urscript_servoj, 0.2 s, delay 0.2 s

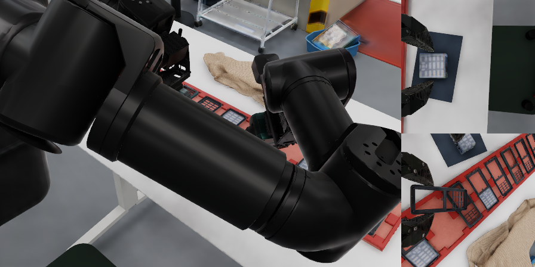R joints -47 -59 59 -114 -55 60 11, 435 -171 64, 27 39 -88, 82 -58 -1, 54. L joints -80 24 -109 -101 -22 -3 -69, 345 2 30, 0 0 -100, -5 100 0, 59. Camera -182 -559 763, 55 49 -67, 67 -75 0
servoj([-0.8150, -1.0246, 1.0233, -1.9969, -0.9669, 1.0466, 0.1855]) # right
rq_move(111) # right
servoj([-1.3915, 0.4180, -1.9043, -1.7644, -0.3769, -0.0600, -1.2069]) # left
rq_move(97) # left

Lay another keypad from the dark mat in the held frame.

servoj([-0.9155, -1.0662, 1.1979, -1.9136, -0.6483, 0.7781, 0.6351]) # right
rq_move(149) # right
rq_move(95) # left
